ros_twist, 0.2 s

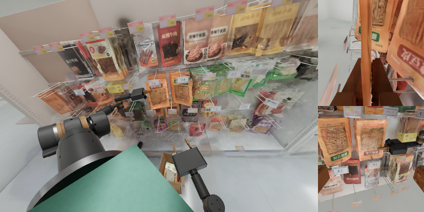R 378 271 799, 45 89 5, -89 45 -1, 72. L 526 682 923, 80 -60 7, 60 78 -17, 3. Base. Head 49 43. Camera 126 40 1356, 45 64 -62, 73 -66 -16

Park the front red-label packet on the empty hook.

right_twist: {linear: {x: 0.000, y: 0.000, z: 0.000}, angular: {x: 0.00, y: 0.00, z: 0.00}}
right_gripper: {position: 0.072}
left_twist: {linear: {x: -0.036, y: -0.034, z: 0.004}, angular: {x: -0.19, y: 0.21, z: 0.01}}
left_gripper: {position: 0.001}
cmd_vel: {linear: {x: 0.000, y: 0.000}, angular: {z: 0.00}}
head: {pan: 0.00, tilt: 0.00}
